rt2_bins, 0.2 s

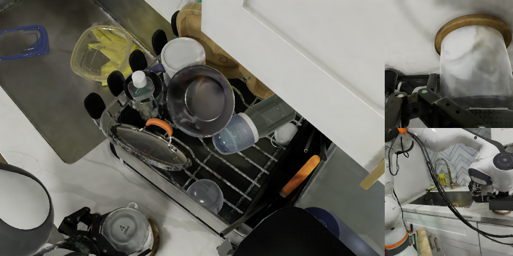R 599 -137 58, 52 45 -73, -66 75 0, 87. Camera 692 -313 780, 3 46 -89, 100 -7 0

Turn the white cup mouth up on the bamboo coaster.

0 128 128 127 151 102 126 0
